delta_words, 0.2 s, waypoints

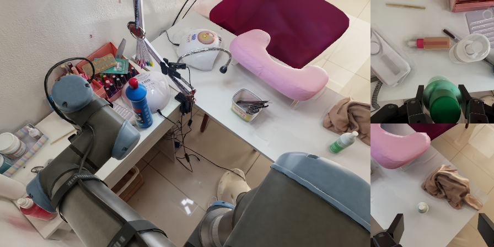R 648 456 358, -2 89 45, 100 -1 7, 88. L -279 686 342, -18 97 18, 70 0 71, 44. Camera 867, 0 87 49, 100 0 0

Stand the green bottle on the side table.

L right 77 down 2 near 1 cw 3 close 40
